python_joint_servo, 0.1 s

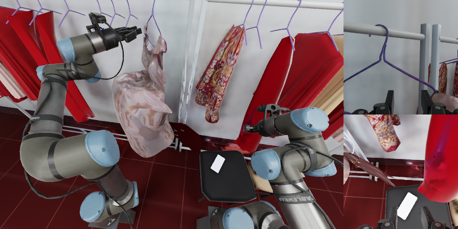R joints -73 -54 -111 -78 83 15, 371 -401 1040, 49 1 -87, 0 -100 -1, 35. L joints -66 -98 -73 -1 22 -11, 633 206 1390, 70 -70 9, -71 -71 3, 39. Camera -51 -17 1587, 66 4 -75, 9 -100 3
right.servo_j([-1.271, -0.934, -1.936, -1.367, 1.450, 0.264])
right.gripper.move(0.035)
left.servo_j([-1.152, -1.704, -1.266, -0.009, 0.387, -0.187])
left.gripper.move(0.039)

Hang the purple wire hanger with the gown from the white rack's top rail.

left.servo_j([-1.125, -1.660, -1.332, 0.026, 0.360, -0.201])
